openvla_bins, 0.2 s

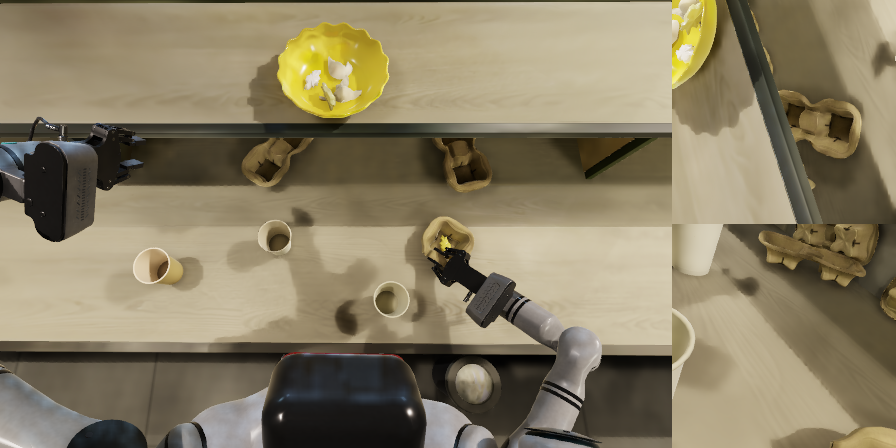R 234 75 835, -55 -43 72, 54 -84 -9, 20. L -304 -106 539, 23 -29 93, -30 89 35, 31. Camera 858, -1 -29 -96

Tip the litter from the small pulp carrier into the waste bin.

127 128 128 128 128 128 64 128 128 128 128 128 128 126
